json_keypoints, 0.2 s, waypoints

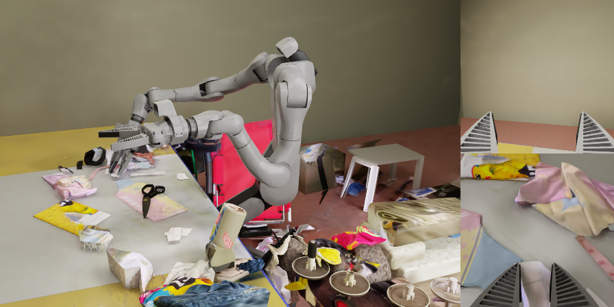R 452 -173 37, 37 49 -79, 81 -59 1, 43. L 341 483 398, 90 43 0, 43 -90 0, 119. Base. Camera 89 1745 810, -7 -94 -34, -100 8 0
{"right": {"points": [407.3, -231.1, 132.4, 426.2, -154.2, 36.9, 477.0, -191.4, 37.7]}, "left": {"points": [232.7, 432.0, 397.3, 370.8, 420.6, 397.4, 311.5, 546.0, 397.7]}, "base": [0.0, 0.0, 0.000]}

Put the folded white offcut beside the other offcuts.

{"right": {"points": [403.3, -223.7, 150.1, 423.3, -147.9, 54.5, 471.6, -183.3, 55.3]}, "left": {"points": [232.8, 431.9, 397.4, 370.9, 420.6, 397.3, 311.5, 546.0, 397.8]}}
